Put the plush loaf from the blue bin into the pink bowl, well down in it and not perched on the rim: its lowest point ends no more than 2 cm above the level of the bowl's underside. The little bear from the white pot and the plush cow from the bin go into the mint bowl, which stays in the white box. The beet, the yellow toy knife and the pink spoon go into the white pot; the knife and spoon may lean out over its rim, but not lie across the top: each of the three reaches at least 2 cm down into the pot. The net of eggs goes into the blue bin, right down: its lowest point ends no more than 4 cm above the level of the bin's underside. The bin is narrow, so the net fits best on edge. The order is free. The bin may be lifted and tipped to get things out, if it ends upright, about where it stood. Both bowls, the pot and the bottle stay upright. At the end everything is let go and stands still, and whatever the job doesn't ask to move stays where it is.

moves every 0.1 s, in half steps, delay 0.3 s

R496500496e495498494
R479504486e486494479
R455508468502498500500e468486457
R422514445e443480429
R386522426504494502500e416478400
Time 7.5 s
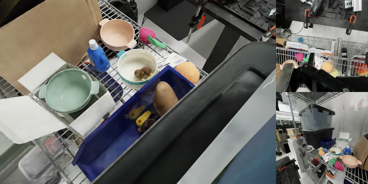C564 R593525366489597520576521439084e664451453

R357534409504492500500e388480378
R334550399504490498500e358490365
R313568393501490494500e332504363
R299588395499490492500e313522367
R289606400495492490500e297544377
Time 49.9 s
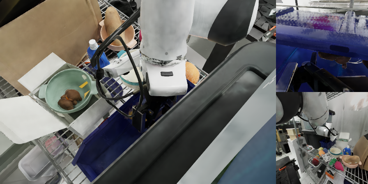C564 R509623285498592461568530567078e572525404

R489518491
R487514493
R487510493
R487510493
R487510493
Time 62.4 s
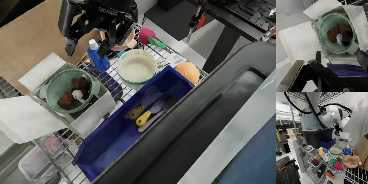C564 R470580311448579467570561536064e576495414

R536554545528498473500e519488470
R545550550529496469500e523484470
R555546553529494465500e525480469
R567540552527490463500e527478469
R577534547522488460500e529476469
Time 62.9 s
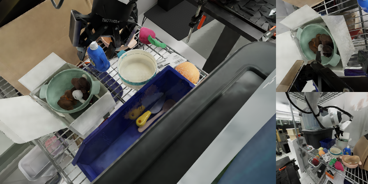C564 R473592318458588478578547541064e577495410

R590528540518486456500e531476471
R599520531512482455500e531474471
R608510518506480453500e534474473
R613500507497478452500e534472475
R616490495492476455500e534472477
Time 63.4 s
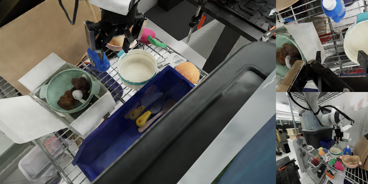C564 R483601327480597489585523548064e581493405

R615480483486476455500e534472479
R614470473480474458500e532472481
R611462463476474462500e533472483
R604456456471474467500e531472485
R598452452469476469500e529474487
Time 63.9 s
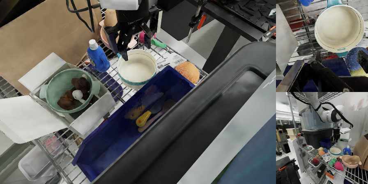C564 R499602328507599487583502556064e586491400

R590448453469476473500e527476489
R580450454470478477500e523478492
R570452457472480481500e522480494
R563460462474482484500e518482496
R551468471479484488500e514486499
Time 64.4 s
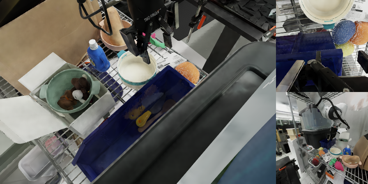C564 R512595322525593474577497564064e590488397

R544478480485486489500e510488499
R539482484489488491500
R535486487489490493500
R533486485489490493500
R533486485489492493500
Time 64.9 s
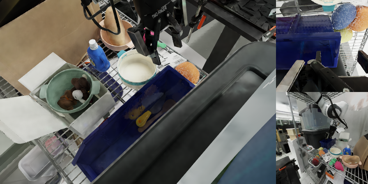C564 R517591318531589467574499568064e592486396

R533486485489492493500
R527488489493492495500
R520490494496494496500
R510494497
hold
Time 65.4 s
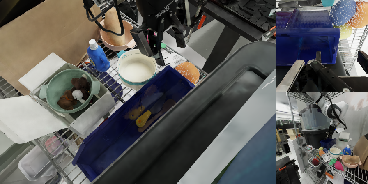C564 R520590317534587465572500570064e592486396

hold
hold
hold
hold
hold
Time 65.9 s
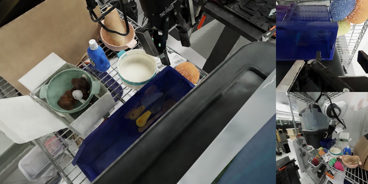C564 R521589316536587465570500571064e593485396

R509528489500500500476
R518554478500502500476
R520558474500502500480
R519572466500502504490
R515576464
R513574465
R503556472
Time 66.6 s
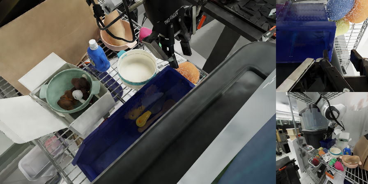C564 R525593315537586465570498571040e593486395

R500548474
R498542476
R498540474
R498538476
R498536476
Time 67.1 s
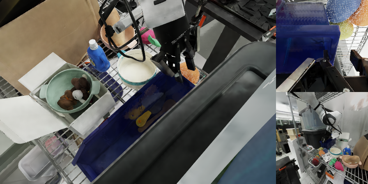C564 R529603312537587466570498571040e593489392

R496534476
R496532478
R494532478
R494530478
R492526481
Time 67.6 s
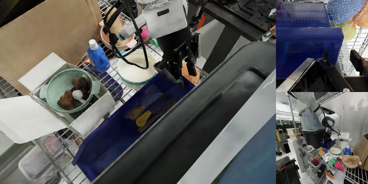C564 R530607310537587466570498571040e593491390

R490520481
R488518483
R488516483
R488516483
R488516483
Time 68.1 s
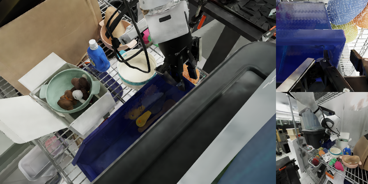C564 R531609309537587466570498571040e593492390

R491514485
R491510489
R491504493
R492498497
R494496499
R498496500
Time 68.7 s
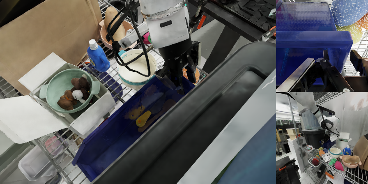C564 R531611308535587465571500571040e593493389

hold
R504500502
R504500502
R504500502
R504500502
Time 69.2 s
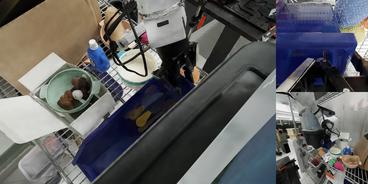C564 R529611307534587464571501570040e592494389

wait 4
R502500502500500498460
R502500502500500498460
R502500502500500498464
R500498502500500498474
R500498502500500500483
R500498502500500500485
R500498502500500500485
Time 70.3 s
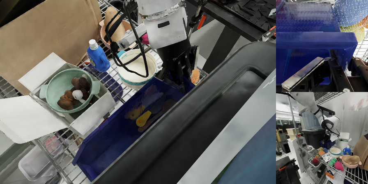C564 R530611307535587464571500570016e592494389

R500498502500500500485
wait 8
R496478496493500507490
R491456493483500516490
R491424493485500515490
R495396494489500513490
R500376496493500509490
R502364498495500509490
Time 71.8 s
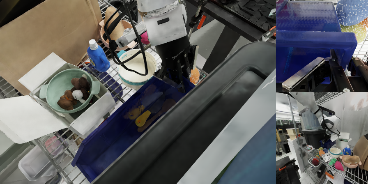C564 R529609307533586462571504571015e593493390

R506396501499500506490
R507434507
R507466509
R507486507
R505490506504502504490
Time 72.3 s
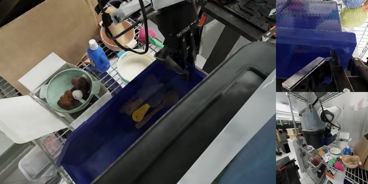C564 R527592305530585457570510570015e596484394

R502488502
R498486500
R496488498
R494494499
R494500499
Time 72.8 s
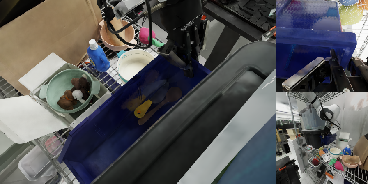C564 R529590306531586458570509570015e597481395

R496504500
R496506500
R498504498
hold
hold
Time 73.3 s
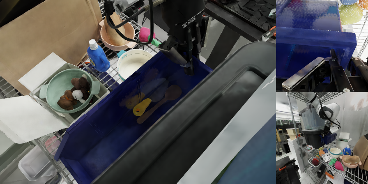C564 R528588306529586458571510570015e599480395

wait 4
R520502518
R540504540
R558502559
R573496573
R582488579
R584484580
R586482580494498501490
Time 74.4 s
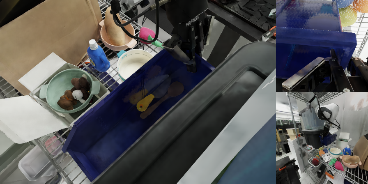C564 R532591311528587460571509569015e601477397

R586482580494498501490
R586484578494498501490
R584484578494498501490
R584484576492498501490
R582482577492500501490
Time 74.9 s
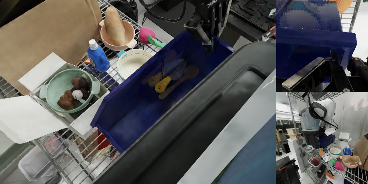C564 R544591324529587461571508570015e608467404

R580482577492500501490
R580482577492500501490
R579480573492498501490
R576476575496500504490
R572472578499502508490
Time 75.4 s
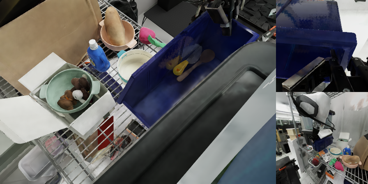C564 R557591338529587461571508570015e616459413

R570468580503504510490
R556456585514506519490
R543446590525510526490
R520440582531512531490
R505436572535510533490
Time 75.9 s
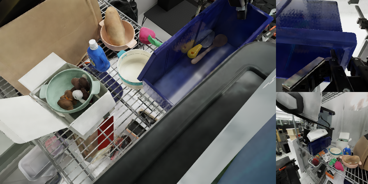C564 R569590351526589463571508570015e625453424

R488440563537508533490
R472446563539508532490
R464452562541508532490
R462456564543506528490
R458458560547506526490
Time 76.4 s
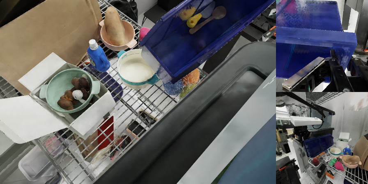C564 R571582365507599485572506569015e638448437

R453456557548504523490
R446456547552504523490
R442456540552504521490
R439462530554504519490
R436470522556504517490
